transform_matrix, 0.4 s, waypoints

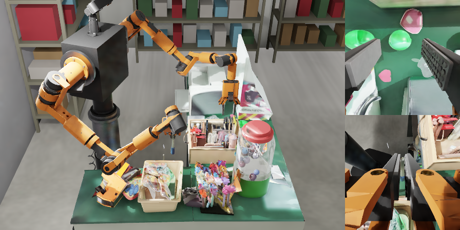R 416 -100 203, -18 55 -82, 95 30 -1, 5. L 583 335 94, 2 -4 -100, -94 -34 0, 51. Camera 918 -1473 1317, -28 77 -56, 94 34 0
right matrix: -0.241 0.954 -0.182 0.416 0.780 0.301 0.549 -0.100 0.578 -0.010 -0.816 0.203; gripper: 0.005
left matrix: 0.339 -0.941 0.019 0.583 -0.940 -0.339 -0.045 0.335 0.049 -0.003 -0.999 0.094; gripper: 0.051

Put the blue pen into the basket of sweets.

right matrix: -0.317 0.945 -0.077 0.440 0.918 0.326 0.227 -0.144 0.240 0.001 -0.971 0.211; gripper: 0.000
left matrix: 0.348 -0.937 0.028 0.585 -0.936 -0.348 -0.044 0.336 0.050 -0.011 -0.999 0.138; gripper: 0.053
